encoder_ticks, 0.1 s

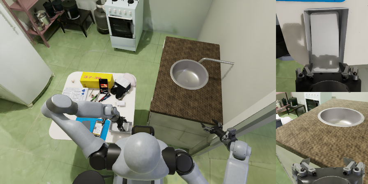R joints -131 51 110 121 52 -36 -54, 298 -467 238, 78 27 -57, 33 -94 0, 90. L joints 109 46 -48 -126 116 -14 -22, 290 128 57, -3 -36 -93, 100 -7 -1, 73. Camera -124 12 1311, 51 2 -86, 4 -100 0
561,2626,3297,3422,2639,1640,1436,90,3294,2576,1506,611,3371,1886,1796,73

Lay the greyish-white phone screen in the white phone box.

561,2626,3297,3422,2639,1640,1436,90,3295,2578,1504,613,3371,1885,1798,32
